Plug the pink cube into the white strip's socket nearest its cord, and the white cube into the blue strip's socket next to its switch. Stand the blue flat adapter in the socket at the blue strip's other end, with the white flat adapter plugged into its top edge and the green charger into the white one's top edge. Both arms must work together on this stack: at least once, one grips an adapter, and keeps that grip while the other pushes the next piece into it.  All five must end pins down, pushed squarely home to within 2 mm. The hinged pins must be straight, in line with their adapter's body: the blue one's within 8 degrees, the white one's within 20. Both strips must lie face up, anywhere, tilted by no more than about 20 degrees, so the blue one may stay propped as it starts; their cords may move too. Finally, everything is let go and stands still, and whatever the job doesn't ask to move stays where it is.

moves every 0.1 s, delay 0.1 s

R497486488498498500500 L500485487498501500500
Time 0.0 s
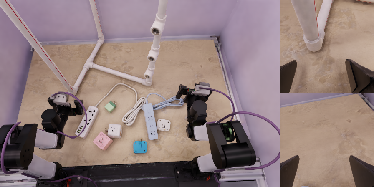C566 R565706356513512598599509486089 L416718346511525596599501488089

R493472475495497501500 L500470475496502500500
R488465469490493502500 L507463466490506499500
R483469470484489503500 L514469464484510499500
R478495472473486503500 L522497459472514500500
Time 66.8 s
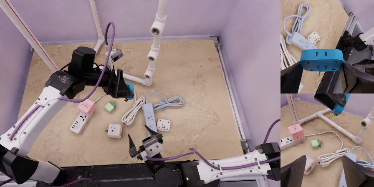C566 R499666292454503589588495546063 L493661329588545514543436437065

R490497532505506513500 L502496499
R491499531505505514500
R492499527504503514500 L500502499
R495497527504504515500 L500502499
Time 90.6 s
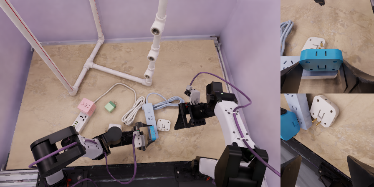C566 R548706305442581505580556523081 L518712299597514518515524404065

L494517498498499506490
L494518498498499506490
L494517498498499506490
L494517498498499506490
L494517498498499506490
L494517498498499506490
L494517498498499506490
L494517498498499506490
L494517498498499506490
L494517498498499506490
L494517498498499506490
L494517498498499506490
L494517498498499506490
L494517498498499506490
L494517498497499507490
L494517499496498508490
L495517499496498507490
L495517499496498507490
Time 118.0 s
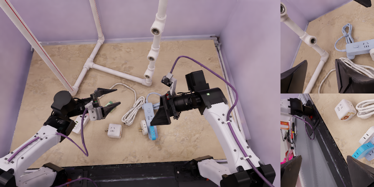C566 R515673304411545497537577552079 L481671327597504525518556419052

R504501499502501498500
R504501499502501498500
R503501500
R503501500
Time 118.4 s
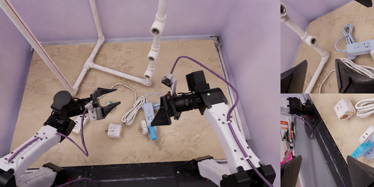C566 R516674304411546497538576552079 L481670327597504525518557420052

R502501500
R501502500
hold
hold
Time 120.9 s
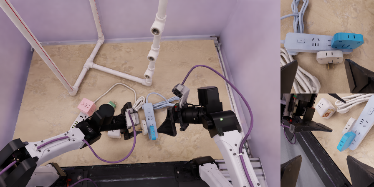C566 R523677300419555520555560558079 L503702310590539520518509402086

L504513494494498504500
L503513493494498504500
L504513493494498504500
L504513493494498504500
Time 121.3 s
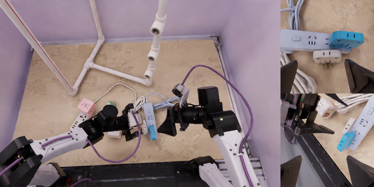C566 R523677300419555520555560558079 L504706309588543520519505402086

L503510494495499503500
L502508495495499502500
L501505496496499502500
L501504496497500501500
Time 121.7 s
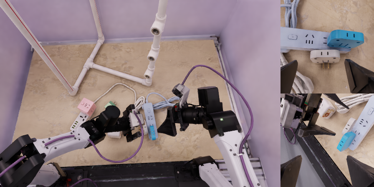C566 R523677300419555520555560558079 L505708308587545519520503402086

L501504496497500501500
L501504495497500501500
L501504496
L501502496
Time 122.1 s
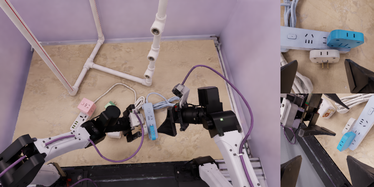C566 R523677300419555520555560558079 L505708308587546519520502402086

L500501498
hold
hold
hold
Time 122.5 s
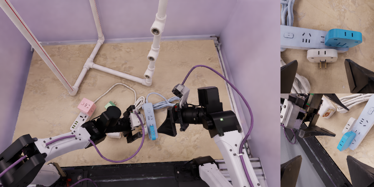C566 R523677300419555519555561558079 L505709307587546518520500402086

hold
L504506501
L508513501500501499500
L510517501
L511515502
L511508503502501496500
L509500504502500496500
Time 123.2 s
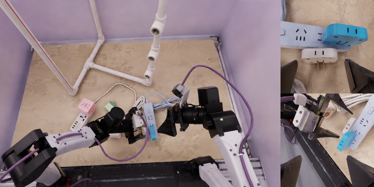C566 R523677300419555519555561558079 L506716307586549516519498402086

L508500504502500496500
L507500503502500496500
L508501503503500496500
L508503503502500497500
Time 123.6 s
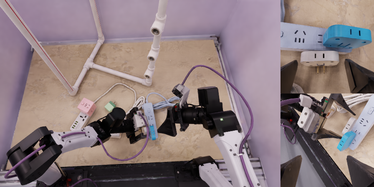C566 R523677300419555519555561558079 L508718307586548516519498402086

L507503503502500497500
L506501503502500497500
L505498503503500497500
L504497502502500497500
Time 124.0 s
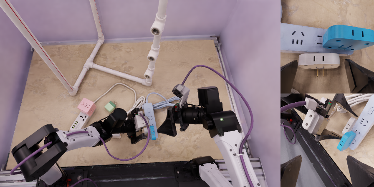C566 R523677300419555519555561558079 L509720307586548516519498402086

L503496502502500498500
L503497502
L502497502
L502497502
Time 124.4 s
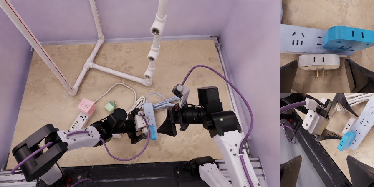C566 R523677300419555519555561558079 L509720308587547516519498402086

L502498502
L501499501
hold
hold
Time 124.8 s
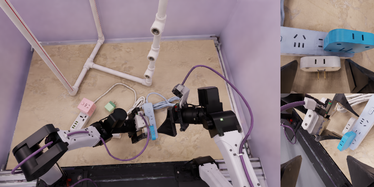C566 R523677300419555519555561558079 L510719308587546517519499402086

hold
L499501500500500500464
L500501500500500500464
L500501500500500500474
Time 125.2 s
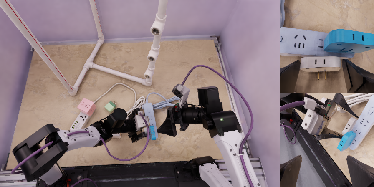C566 R523677300419555519555561558079 L510719308587546517519499402071

L499501499500500500487
L499501499500500500487
L499501499500500500487
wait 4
L499501499
L499502499
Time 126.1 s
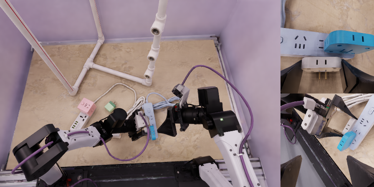C566 R523677300419555519555561558079 L510719308588545517519500402065

L498502499
L498502499
L498502499
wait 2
R502495508508499497500 L499489500
R504489515515499495500 L499478500
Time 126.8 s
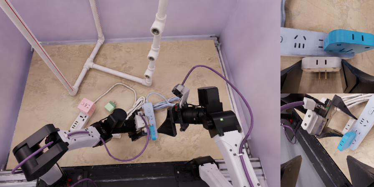C566 R523677300419555519555560558079 L510719308588545517519500402065

R502487520519499494494 L496466508496496498490
R500488523521500494494 L495454517494493494490
R498491524520501493500 L496446526493490491490
R496492525520502494500 L494445531491489489490
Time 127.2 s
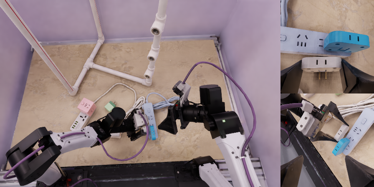C566 R523673303419553526555551567074 L508714309587545519523497403065

R494493527521502494500 L492447529490489489490
R494493528521503495500 L491448525489490488490
R493495527520504496494 L490447524489491488490
R492498527519505496494 L490445524489492487490
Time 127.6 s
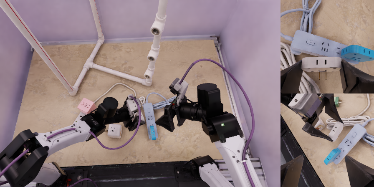C566 R521670308420550534554536576073 L505703319588539528535487407065

R492500527518506497495 L489443525490492486490
R491499527519507498500 L488443525490492486490
R491498528519508500500 L487444524490492486490
R491496528519508501500 L487443524490493486490
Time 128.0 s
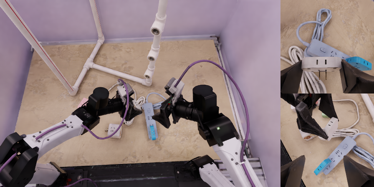C566 R518669312421546541554523581068 L501693326588533534542476413065

R494495524514508501500 L491454515493496489490
R494495524514508502494 L490453515493496488490
R492495524515508503494 L489452515493496488490
R490497524516508503495 L487445520492495486490
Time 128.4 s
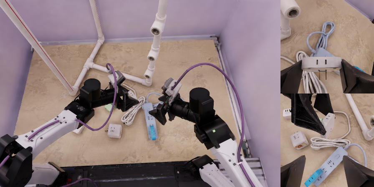C566 R515668317421538549556510582064 L497683334588526540547464420065

R493496520513507503500 L489450517495496489490
R493492522514508504500 L490449516496496488490
R492492524516508505500 L490449515495496488490
R489495524517508506500 L489444518494495487490
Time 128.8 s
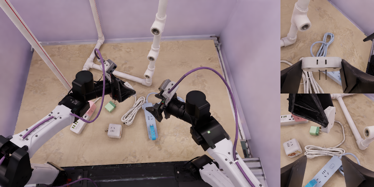C566 R512668321421531553557502582061 L493675341587521544549456425065

R492496520513508505500 L490450515496496489490
R492493524516509507500 L503454510494496488490
R491489525518509508500 L514461503493496487490
R491492524517509508500 L519464502493496487490
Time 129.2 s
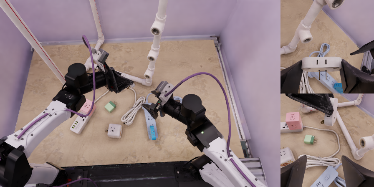C566 R508668325422520559559493581061 L491663346586514549548446431065

R490491524518509509500 L514470503496496490490
R491487524519509510500 L507477506499496493490
R492486523519509511500 L501481507501497495490
R496487518515508509500 L501481507502498496490
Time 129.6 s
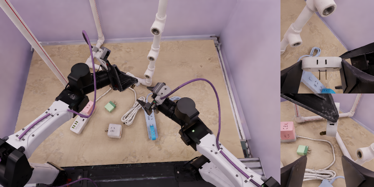C566 R503669330422508563561487578061 L495660345586511550545438436065

R498485515514508509500 L501482505503499497490
R499485512513507509500 L501483505503499497490
R499490512512507509500 L500484504503499498490
R499495512510507508500 L500489503
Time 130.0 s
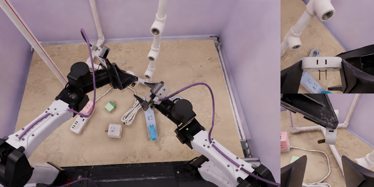C566 R501667334424496565564483575061 L495657346586509551544438436065

R499494511510507508500 L499495502
R499492510510507509500
R502492507508506508500
R504493504506506506500
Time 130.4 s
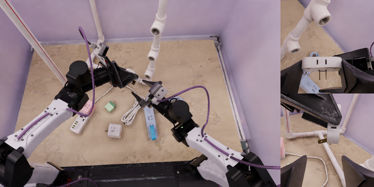C566 R499668337425490565566481573061 L496655347586507551544438435065

R505493502504505505500
R505495501503505504500
R505498501501505503500
R505500501501505503500
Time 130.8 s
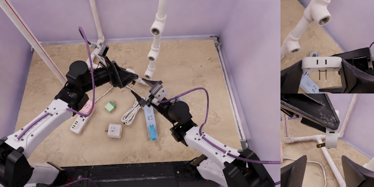C566 R499666338426484566567480571061 L496655347586507551544438435065

R505501501500504503500
R504501501500503502500
R502500502
hold
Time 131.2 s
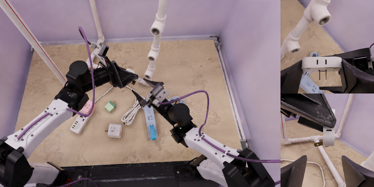C566 R500666338429482568570480568061 L496655347586507551544438435065

hold
R499502499
R499502499
R499502499
R499502499
R499502499
R499502499
R499501499
R495498502
R491494505
R488490509
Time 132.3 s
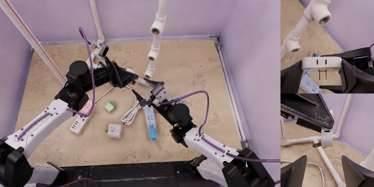C566 R500666338429482568571481568061 L496655347586507551544438435065

R487484513501501501500
R489479515502502502500
R491479515502502502500
R497482514502503501500
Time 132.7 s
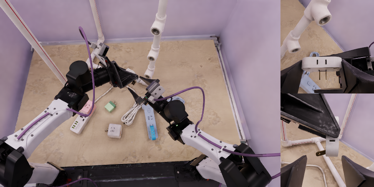C566 R496665340428483568570481569061 L496655347586508551544438435065

R502484512502502501500
R505488510
R507489511
R508488512
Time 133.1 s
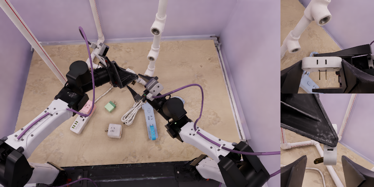C566 R495663342429482568570481569061 L496655347586508551544438435065

R508488511
R504488508
R501488506
R500488505
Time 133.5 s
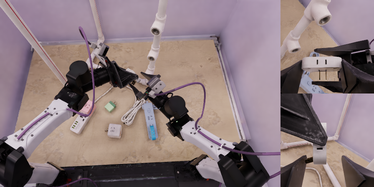C566 R497663344430483569572482567061 L496655347586508551544438435065

R501488505
R501489505
R501491504
R501495503
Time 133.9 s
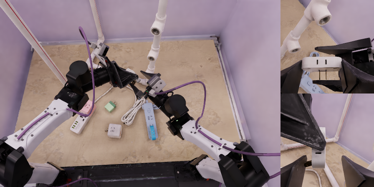C566 R497661344429482568571481568061 L496655347586507551544438435065

R501498502
R501498501
R501498501
R502498501
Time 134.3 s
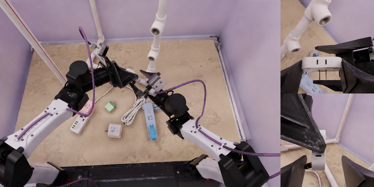C566 R497661345429482568570481569061 L496655347585507551544438435065

R501498501
R501498501
R501499501
R502498501
R501498501
R501498501
R505500501
R509501502501501502500
R508501502
R510502500
R513503499
R514504498501503501500
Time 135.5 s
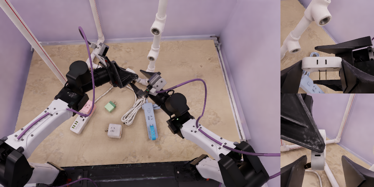C566 R497660345428481567569482570061 L496655347585507551544438435065

R516505496501503500500
R517506495502503500500
R517505495502503500500
R514503496502503501500
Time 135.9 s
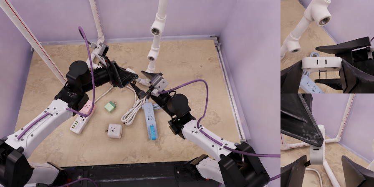C566 R498662344428482567569483570061 L496655347585507551544438435065

R511501497502503501500
R509499497502503501500
R509499497502503501500
R509500497502503501500
R509500497502503501500
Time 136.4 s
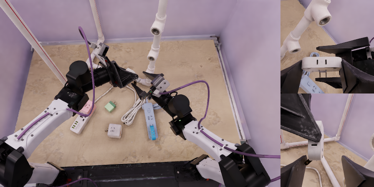C566 R500662344428482567569483570061 L496655347586507551544438435065

R507499498502502501500
R504498499
R502498500
R501499501
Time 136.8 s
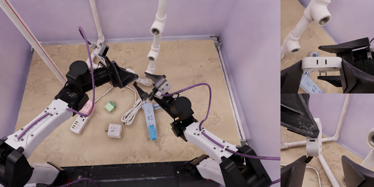C566 R501663343429481568571482569061 L496655347586507551544438435065

R501499501
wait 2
R503500499
R505502496501501500500
R506502496
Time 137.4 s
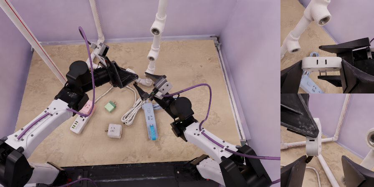C566 R502663343430480568571482568061 L496655347586507551544438435065

R504502495
R501502497
R499503498
R499503500
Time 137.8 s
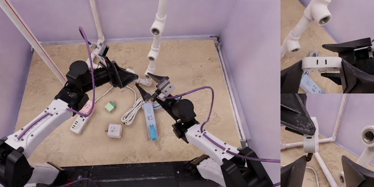C566 R504662343431478569572482567061 L496655347586508551544438435065

R501503501
R503502503
R503501504500498499500
R500501503
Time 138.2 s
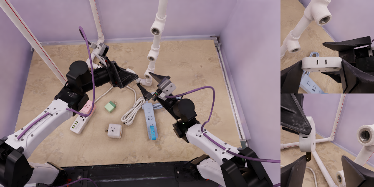C566 R505662344432478570573482566061 L496655347586508551544438435065

R499501502
R498501501
R497501501
R497501501
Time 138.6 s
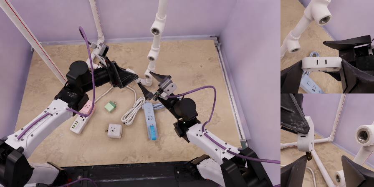C566 R506662344431478569572481566061 L496655347586508551544438435065

R497501501
R497501501
R497501501
R497501501
R497501501
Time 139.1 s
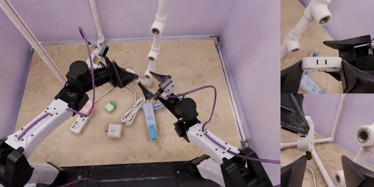C566 R506662344431478569572481567061 L496655347586508551544438435065

R497501501
R497501501
R498501500
hold
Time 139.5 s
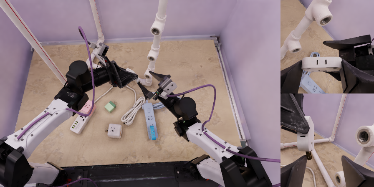C566 R506662344430478568572481567061 L495655347585508551545438435065

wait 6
R496502497
R493502495
R491503493
R490504492
R489505490
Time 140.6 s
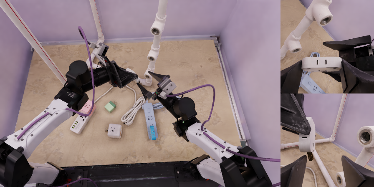C566 R504662344430478568572482567061 L495655347585508552545438435065

R490506490
R490507490
R491508490
R491509490
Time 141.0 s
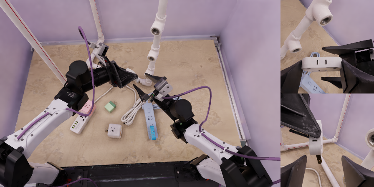C566 R501662342430478568572483568061 L495655347585508552545438435065

R492509489
R492510489501500498500
R492511489
R493512489
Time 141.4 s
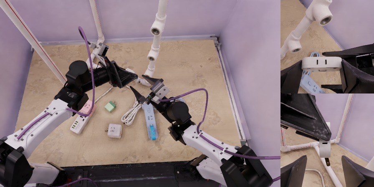C566 R498662340430478568571483568061 L495655347585508552545438435065

R493513489
R494514491
R494514491
R494515491
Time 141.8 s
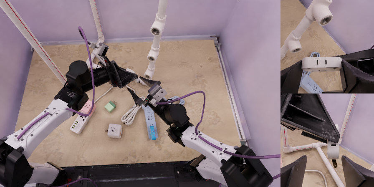C566 R496661338430477568571483568061 L495655347585508552545438435065

R495515491
R497515493
R499514495
R499514495
